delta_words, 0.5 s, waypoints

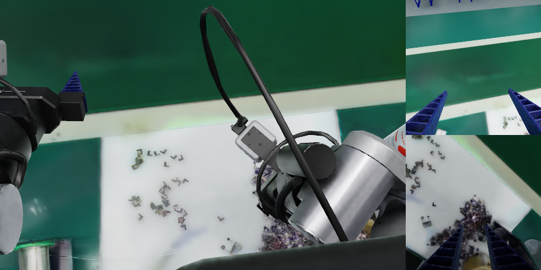R 122 788 142, -16 95 26, 67 -9 74, 38. L -230 657 259, 4 60 80, 100 -3 -3, 103. Camera 906, 0 97 26, 100 0 0

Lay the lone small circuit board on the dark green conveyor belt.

R left 28 down 42 near 51 tipnear 8 ccw 9 tipright 7 close 6
